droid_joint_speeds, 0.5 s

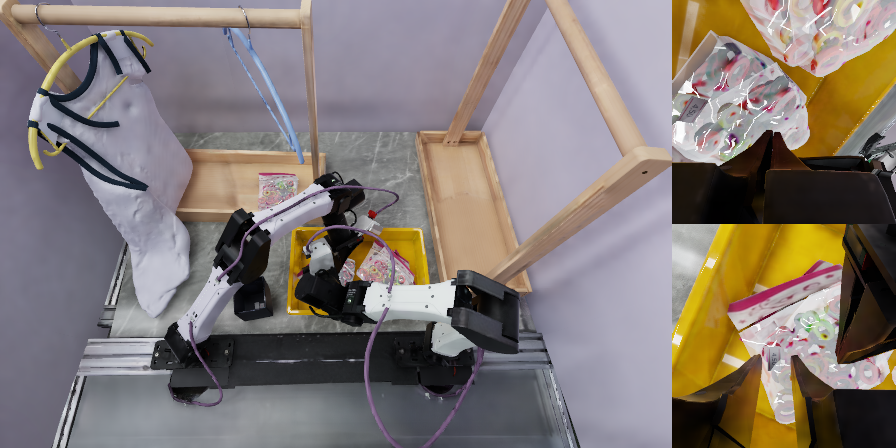R joints 72 86 42 -9 35 37, 173 -9 64, 70 32 -64, 40 -91 -1, 25. L joints -49 140 123 -80 34 13, 212 -62 60, -48 -30 -82, -71 -42 57, 2. Camera -123 -39 936, 47 -2 -88, -1 -100 1

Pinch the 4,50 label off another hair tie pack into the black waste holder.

[0.00, 0.00, 0.00, 0.00, 0.00, 0.00, 0.70, 0.00, 0.01, 0.01, -0.01, 0.00, 0.00, 0.99]
